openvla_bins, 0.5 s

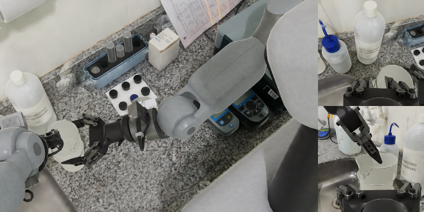R -238 100 987, -93 26 25, -11 -87 49, 89. L -267 78 944, -10 -5 99, 95 -31 8, 37. Camera 1016, 0 -49 -87

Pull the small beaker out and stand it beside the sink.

128 128 128 128 128 128 171 128 128 128 128 128 128 0
